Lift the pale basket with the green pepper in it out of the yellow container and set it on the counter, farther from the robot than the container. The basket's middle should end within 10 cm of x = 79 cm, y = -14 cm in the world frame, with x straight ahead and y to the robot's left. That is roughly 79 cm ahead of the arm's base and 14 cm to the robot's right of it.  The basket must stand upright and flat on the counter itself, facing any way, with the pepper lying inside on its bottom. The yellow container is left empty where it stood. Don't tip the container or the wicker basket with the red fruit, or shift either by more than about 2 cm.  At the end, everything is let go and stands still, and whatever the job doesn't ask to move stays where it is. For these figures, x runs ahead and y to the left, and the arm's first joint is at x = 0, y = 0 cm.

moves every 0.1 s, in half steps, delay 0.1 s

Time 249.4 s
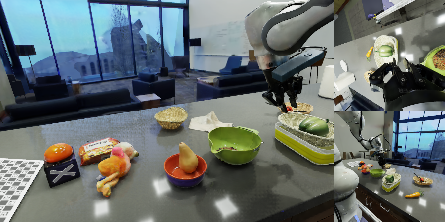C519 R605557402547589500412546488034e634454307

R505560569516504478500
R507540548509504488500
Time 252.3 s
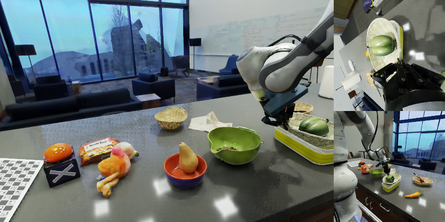C519 R614580413557582503418557496006e629457327

R498496497500498500494
R498492497500498500494
R498478497
R498462497
R498432497
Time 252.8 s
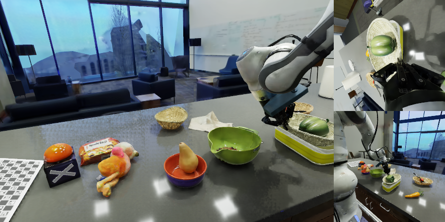C519 R614580413556582503418557496006e629457327

R499404496
R500414493
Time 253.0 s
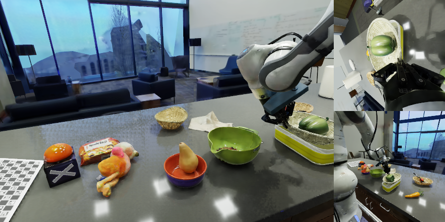C519 R614577414556582504418557496006e630457325

R500436490
R499462488493500500494
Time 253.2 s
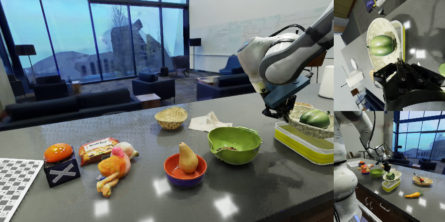C519 R614572414557582505418557497006e630456322

R499480486492500499494
R499488486490500500494
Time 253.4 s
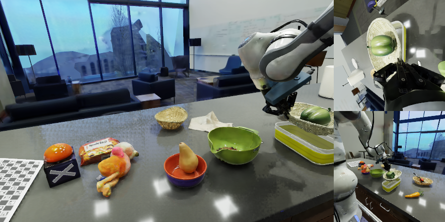C519 R614570414557582506418557498006e631456321

R499488488490500500494
R497488492493500500494
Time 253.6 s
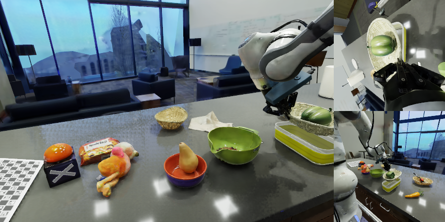C519 R614569413557582504418557497006e631456321

R498488497
R497492500
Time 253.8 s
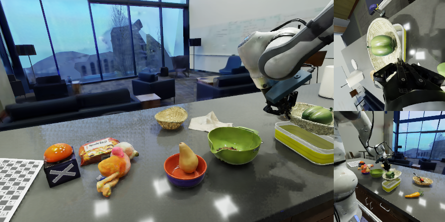C519 R614569413557582503418557496006e631456321

R500496500
hold
